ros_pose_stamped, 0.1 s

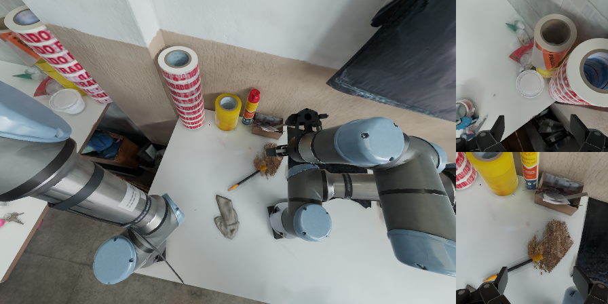R 249 -247 270, 34 0 -94, 0 -100 0, 87. L 654 643 468, 28 20 -94, 57 -82 0, 88. Camera 77 7 751, 37 -12 -92, -15 -99 7
right_pose: {position: {x: 0.2491, y: -0.2473, z: 0.2696}, orientation: {x: 0.985, y: -0.001, z: 0.172, w: 0.000}}
right_gripper: {position: 0.0874}
left_pose: {position: {x: 0.6536, y: 0.6426, z: 0.4678}, orientation: {x: -0.939, y: -0.295, z: -0.167, w: 0.053}}
left_gripper: {position: 0.0876}

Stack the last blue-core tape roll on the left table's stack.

right_pose: {position: {x: 0.2491, y: -0.2472, z: 0.2695}, orientation: {x: 0.985, y: -0.001, z: 0.172, w: 0.001}}
right_gripper: {position: 0.0873}
left_pose: {position: {x: 0.6432, y: 0.6440, z: 0.4691}, orientation: {x: -0.939, y: -0.295, z: -0.166, w: 0.053}}
